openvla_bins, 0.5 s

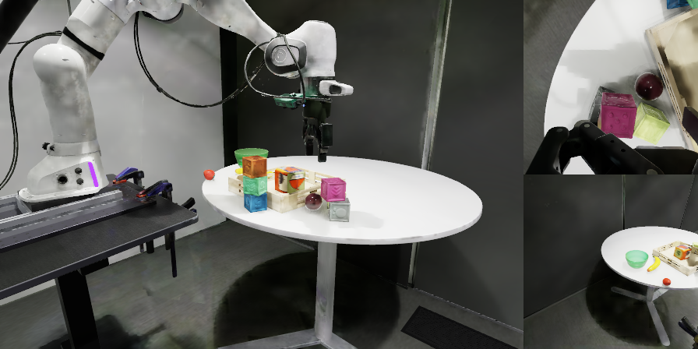R 149 -44 891, 2 96 26, -24 -25 94, 86. Camera 355, 0 -97 -26

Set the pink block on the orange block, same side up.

148 133 124 128 135 128 249
